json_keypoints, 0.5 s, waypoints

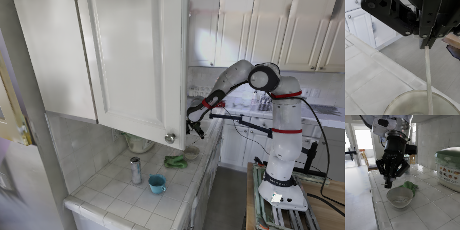R 439 -228 352, -37 -30 -88, -63 78 1, 4. Camera 258 868 956, 32 -87 -37, -94 -35 0
{"arm": {"points": [484.2, -192.0, 457.3, 447.0, -237.1, 351.9, 431.5, -218.1, 352.0]}}

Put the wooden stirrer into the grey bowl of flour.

{"arm": {"points": [482.7, -193.0, 404.9, 444.6, -236.3, 299.2, 431.9, -220.9, 299.3]}}
